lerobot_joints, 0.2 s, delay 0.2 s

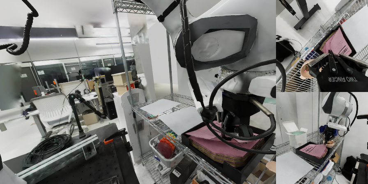R joints -4 33 -10 -114 35 147 -2, 615 -119 106, 15 20 -97, 63 74 24, 2. Camera 308 -266 342, 32 92 -23, 92 -36 -16
{"j1.pos": -3.6, "j2.pos": 33.4, "j3.pos": -10.0, "j4.pos": -113.7, "j5.pos": 35.2, "j6.pos": 147.4, "j7.pos": -1.7, "grip.pos": 3}

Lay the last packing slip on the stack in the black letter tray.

{"j1.pos": -5.4, "j2.pos": 37.1, "j3.pos": -8.1, "j4.pos": -111.6, "j5.pos": 37.5, "j6.pos": 150.2, "j7.pos": -4.6, "grip.pos": 0}
